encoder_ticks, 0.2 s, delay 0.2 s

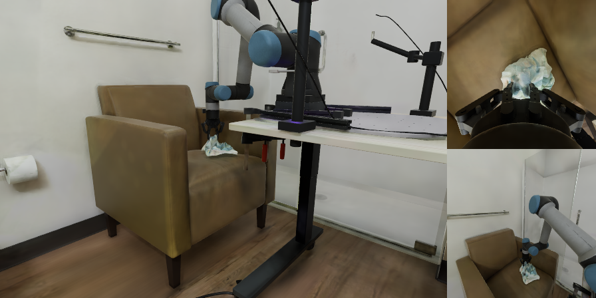R joints -202 -31 109 -168 -90 11, 553 -75 -232, -1 0 -100, -54 -84 0, 33. Camera -488 986 70, 65 -72 -24, -74 -67 0
-246,1693,3292,140,1024,2173,33

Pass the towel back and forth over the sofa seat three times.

-246,1678,3296,150,1024,2173,0
